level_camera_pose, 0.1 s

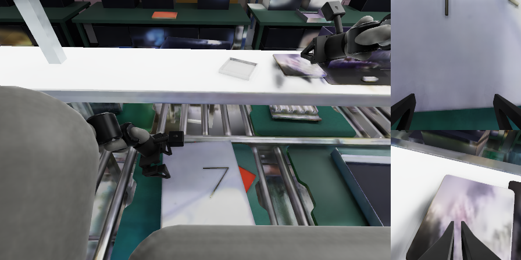R 340 256 582, -26 55 79, 95 0 31, 7. L -82 515 352, 47 88 2, 3 1 -100, 85. Base. Camera 666, 1 71 70, 100 -1 0
R585564395474555579595500531007 L479629338547588502503501400085 B500500500

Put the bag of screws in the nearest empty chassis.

R586564397476556579596500529009 L466631336531595501502501400086
